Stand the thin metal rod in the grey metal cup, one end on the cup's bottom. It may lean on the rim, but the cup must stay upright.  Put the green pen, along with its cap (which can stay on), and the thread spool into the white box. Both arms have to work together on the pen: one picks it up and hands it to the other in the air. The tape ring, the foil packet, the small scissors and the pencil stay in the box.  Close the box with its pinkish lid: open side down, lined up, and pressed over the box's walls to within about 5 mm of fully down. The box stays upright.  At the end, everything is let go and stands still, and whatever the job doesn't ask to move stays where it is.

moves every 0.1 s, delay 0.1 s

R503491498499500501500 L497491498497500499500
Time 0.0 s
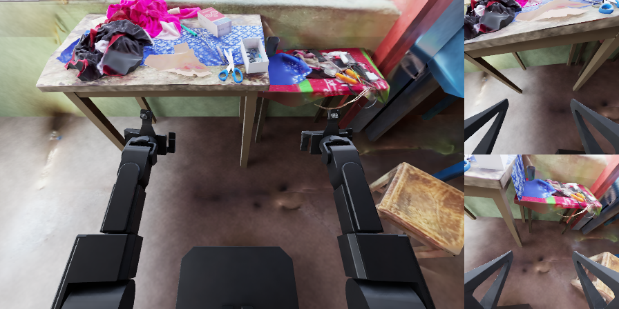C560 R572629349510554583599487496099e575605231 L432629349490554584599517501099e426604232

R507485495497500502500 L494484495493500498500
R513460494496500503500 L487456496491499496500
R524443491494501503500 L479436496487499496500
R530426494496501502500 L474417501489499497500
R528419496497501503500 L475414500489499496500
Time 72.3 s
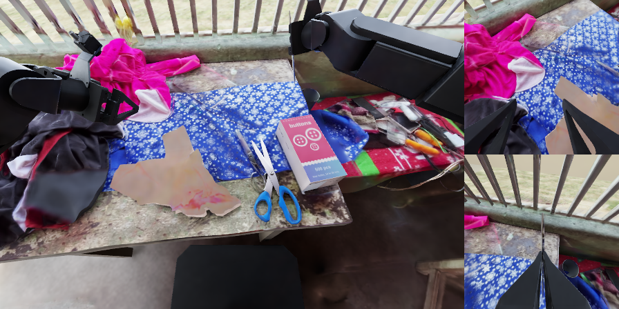C560 R544571382478546586596496527002e608538289 L438575325530576557588501453073e372545239

R570536524518510505498
R569532524518510505498e506534480
R570531524517511504498e499532485
R555527518512510503498
R535521513507507501498
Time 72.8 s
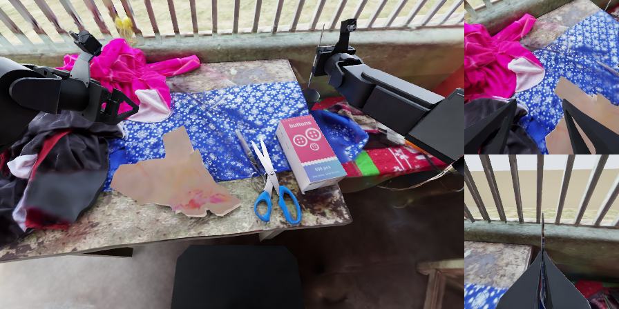C560 R573586393488515598599499513002e611552281 L438575325530576557588501453073e372545239

R511506508504502501498
R504501505
R502498502
R503497502
R502497502
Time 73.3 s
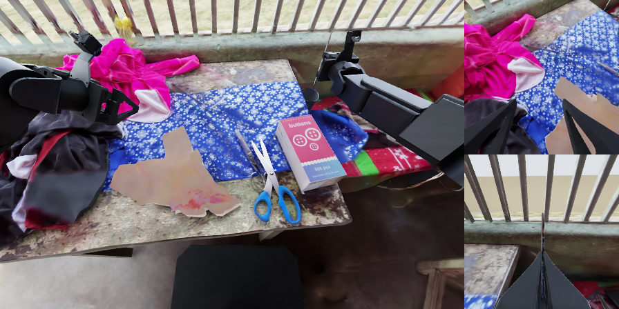C560 R575588394488511599599500512002e609554281 L438575325530576557588501453073e372545239

R502497502
R502498501
R501498501
R501498501
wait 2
R501505500
R500509500
R501520500
R498531499
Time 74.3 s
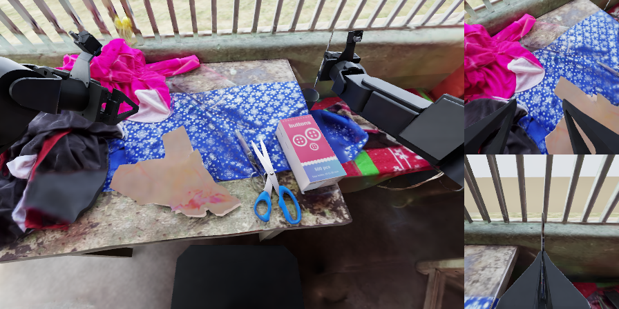C560 R576588395488509599599500512002e608555282 L438575325530576557588501453073e372545239

R498545497
R500553495
R502554495497501499499
R502553494497501499499
R502547494497501499499
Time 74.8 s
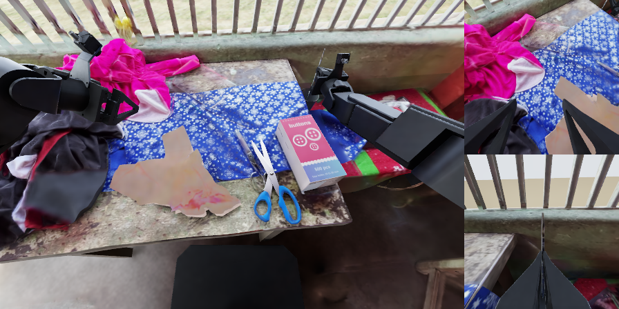C560 R575606395488508599599501512002e600561284 L438575325530576557588501453073e372545239

R503541494497501498499
R503528495
R503519495
R500512496
R497510496
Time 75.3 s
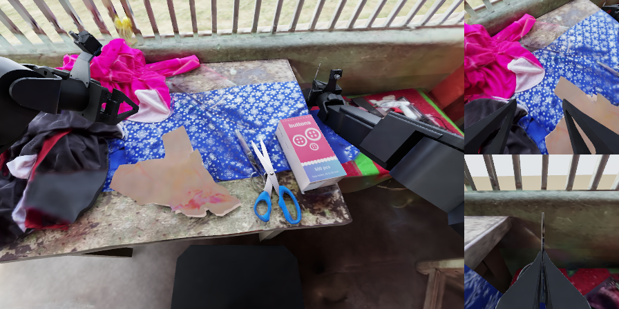C560 R577615394489509599599500511002e594564286 L438575325530576557588501453073e372545239

R495509496
R494508497
R494508497
R494508497
R497507497
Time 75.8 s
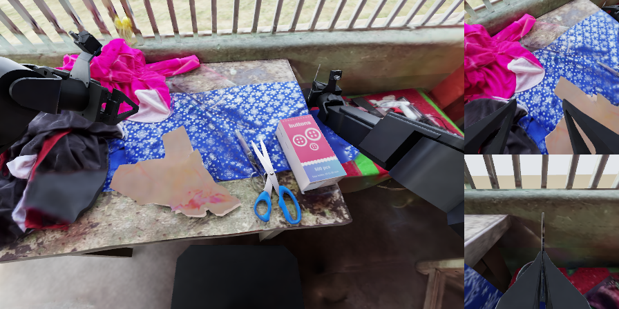C560 R576616394489510599599500511002e594564286 L438575325530576557588501453073e372545239

R499505498
R500502499
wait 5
R502502500
R502502500
hold
hold
R500500500500500500529
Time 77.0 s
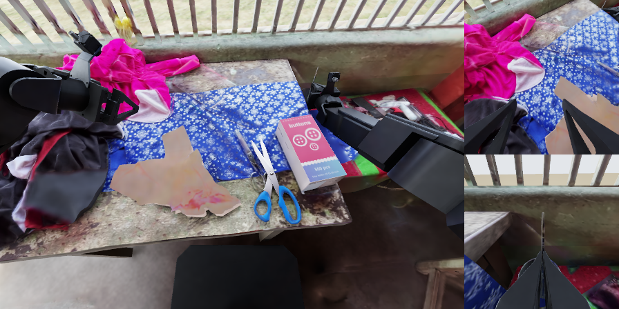C560 R576617393489511599599500512002e594564285 L438575325530576557588501453073e372545239

R500500500500500500529
R501496498500500500520
R502493497
R500483492
R507476489
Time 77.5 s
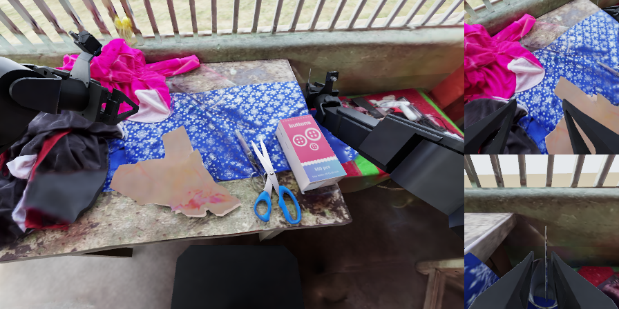C560 R574615392489512599599499511029e598564283 L438575325530576557588501453073e372545239

R506464483
R502457480502499502500
R498447476503498503500
R497444474502498503500
R497444474502497503500
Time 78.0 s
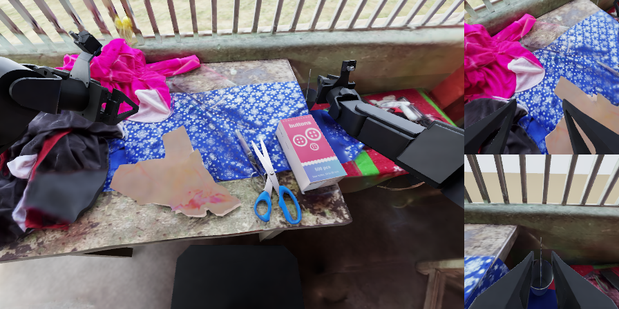C560 R577597382490512599599498511029e613560273 L438575325530576557588501453073e372545239

R498447475502498503500e528490475
R499461481e519495480
R498473486502499502500
R501486494
R503493497
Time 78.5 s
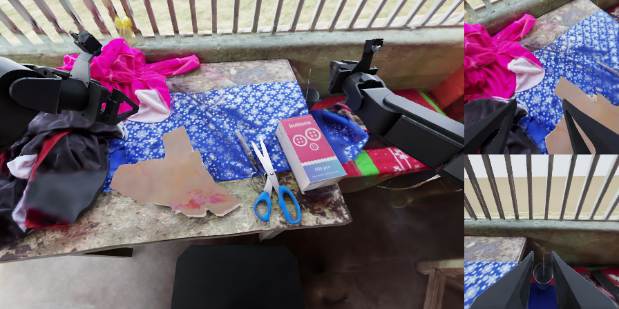C560 R576581374487511599599500513029e623555266 L438575325530576557588501453073e372545239

R505497499
R505497499
R506497499
R506498499
R505498500
R502500500
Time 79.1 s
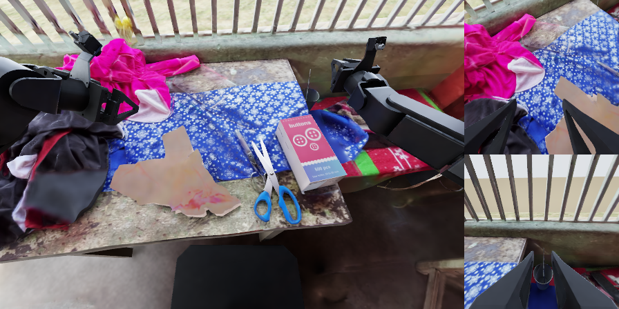C560 R577580374488511599599500512029e623555265 L438575325530576557588501453073e372545239

hold
hold
hold
hold
hold
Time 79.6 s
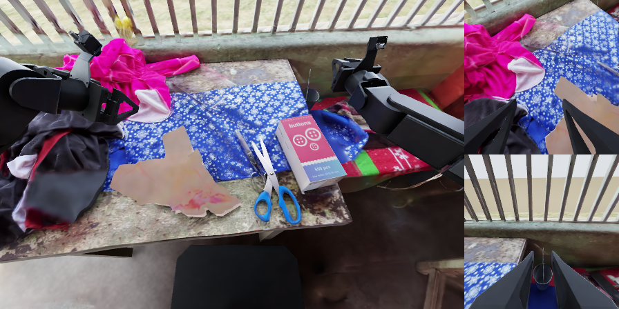C560 R577580374488511599599500512029e623555265 L438575325530576557588501453073e372545239

hold
hold
hold
hold
hold
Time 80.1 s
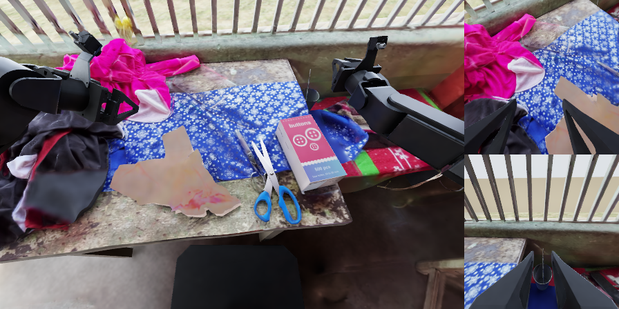C560 R577580374488510599599500512029e623555265 L438575325530576557588501453073e372545239

hold
hold
hold
hold
hold
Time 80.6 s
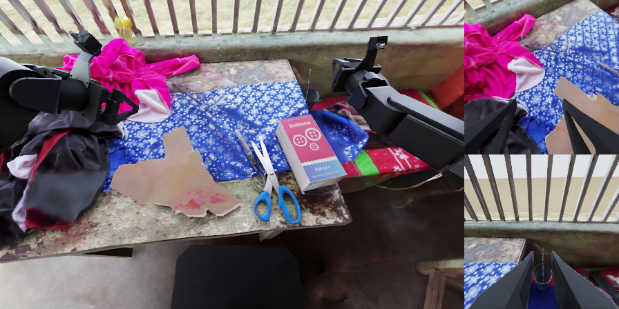C560 R577580374488511599599500512029e623555265 L438575325530576557588501453073e372545239

done
